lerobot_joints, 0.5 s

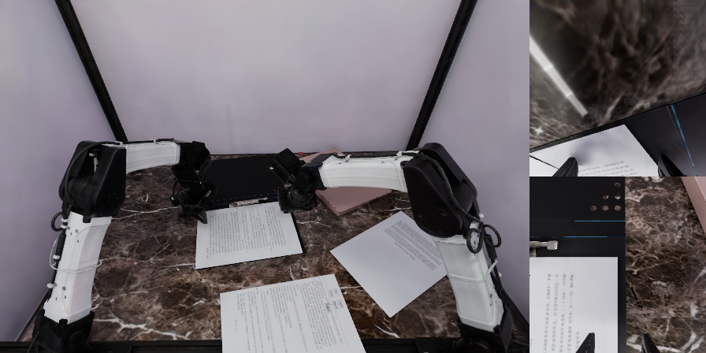R joints 48 125 97 -37 18 33, 394 -69 58, 49 8 -87, 14 -99 -1, 35. L joints -21 130 104 -60 15 -93, 406 198 16, -6 -26 -96, 95 -30 2, 59. Camera -185 2 657, 77 1 -64, 0 -100 -2
{"right_j1.pos": 48.4, "right_j2.pos": 124.6, "right_j3.pos": 96.7, "right_j4.pos": -37.2, "right_j5.pos": 17.7, "right_j6.pos": 33.5, "right_grip.pos": 36, "left_j1.pos": -21.1, "left_j2.pos": 130.5, "left_j3.pos": 104.3, "left_j4.pos": -59.5, "left_j5.pos": 15.0, "left_j6.pos": -93.4, "left_grip.pos": 61}

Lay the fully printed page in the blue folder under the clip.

{"right_j1.pos": 41.1, "right_j2.pos": 122.6, "right_j3.pos": 97.0, "right_j4.pos": -31.4, "right_j5.pos": -4.7, "right_j6.pos": 38.2, "right_grip.pos": 59, "left_j1.pos": -21.8, "left_j2.pos": 132.7, "left_j3.pos": 102.7, "left_j4.pos": -60.6, "left_j5.pos": 14.3, "left_j6.pos": -93.4, "left_grip.pos": 61}
